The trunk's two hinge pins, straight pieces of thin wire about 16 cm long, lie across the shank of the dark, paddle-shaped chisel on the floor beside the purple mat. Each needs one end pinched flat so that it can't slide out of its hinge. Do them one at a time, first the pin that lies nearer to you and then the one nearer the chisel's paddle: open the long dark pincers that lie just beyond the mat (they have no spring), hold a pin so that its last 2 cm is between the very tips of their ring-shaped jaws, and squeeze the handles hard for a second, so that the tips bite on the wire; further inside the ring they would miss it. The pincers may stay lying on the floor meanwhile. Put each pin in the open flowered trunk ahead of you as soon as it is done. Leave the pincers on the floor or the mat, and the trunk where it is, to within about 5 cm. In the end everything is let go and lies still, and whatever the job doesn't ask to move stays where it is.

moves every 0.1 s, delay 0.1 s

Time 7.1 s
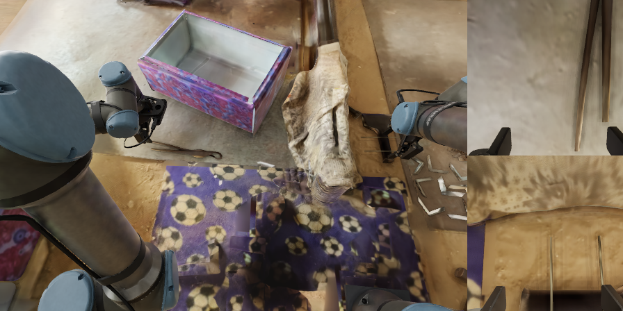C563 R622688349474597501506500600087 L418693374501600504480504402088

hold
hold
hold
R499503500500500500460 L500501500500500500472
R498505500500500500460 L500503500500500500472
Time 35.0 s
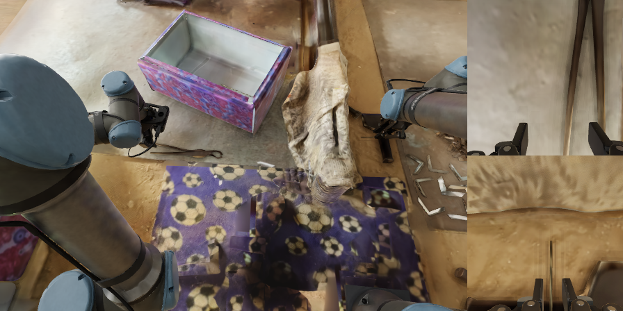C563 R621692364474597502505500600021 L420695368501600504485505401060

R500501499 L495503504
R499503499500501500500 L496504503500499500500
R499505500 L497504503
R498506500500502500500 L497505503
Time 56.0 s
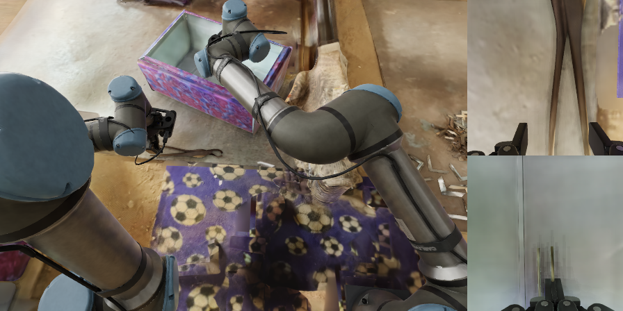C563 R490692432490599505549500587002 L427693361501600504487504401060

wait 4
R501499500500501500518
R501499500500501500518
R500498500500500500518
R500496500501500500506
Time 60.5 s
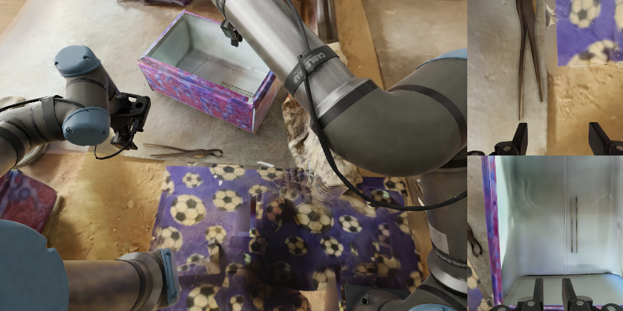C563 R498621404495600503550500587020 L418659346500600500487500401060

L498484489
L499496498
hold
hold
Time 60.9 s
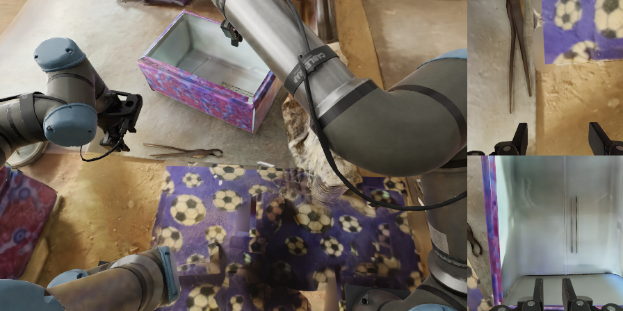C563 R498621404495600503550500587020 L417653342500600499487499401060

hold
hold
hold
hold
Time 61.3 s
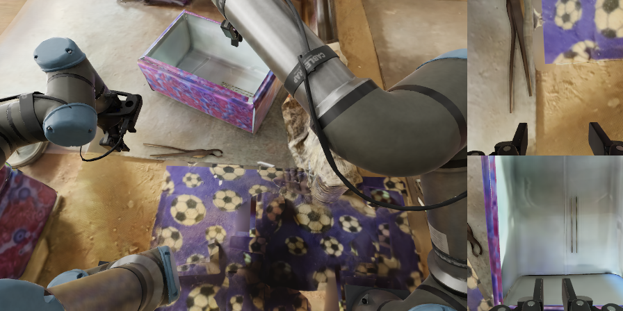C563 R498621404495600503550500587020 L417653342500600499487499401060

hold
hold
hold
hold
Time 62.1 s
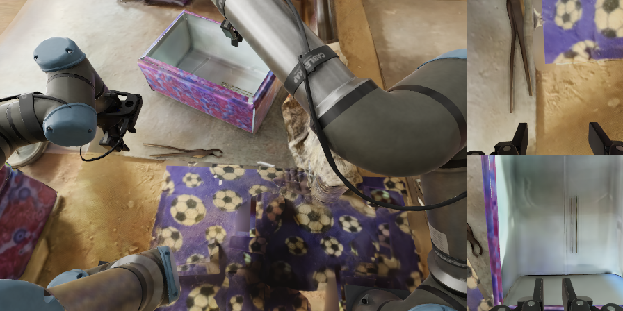C563 R498621404495600503550500587020 L417653342500600499487499401060

done
